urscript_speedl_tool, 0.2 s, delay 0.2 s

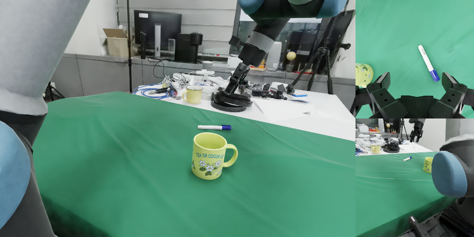R 189 184 640, -40 92 -1, 41 19 89, 85. Camera 352, 2 42 91, 100 -4 0

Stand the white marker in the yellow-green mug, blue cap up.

speedl(in_tool([-0.066, 0.064, 0.077, 0.03, 0.11, -0.57]), a=5)
rq_move(0)
